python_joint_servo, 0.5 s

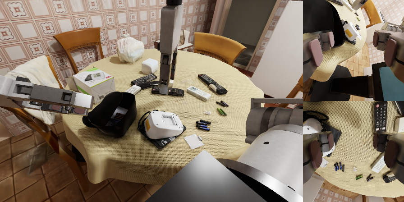R joints 59 67 112 62 -30 93 -27, 418 -412 124, 0 -1 -100, 53 -85 1, 101. L joints -157 -96 114 -78 -93 99 -13, 414 -81 171, -35 -83 -43, -72 -5 69, 102. Torso joints 24. Base. Head -38 39. Camera 44 -36 451, 62 -48 -63, -61 -79 0
right.servo_j([1.027, 1.166, 1.948, 1.083, -0.531, 1.626, -0.476])
right.gripper.move(0.101)
left.servo_j([-2.748, -1.675, 1.992, -1.358, -1.619, 1.727, -0.223])
left.gripper.move(0.102)
torso.move(0.024)
base.move(0.000, 0.000, 0.000)
head.move(-0.657, 0.676)

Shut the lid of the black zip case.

finish()
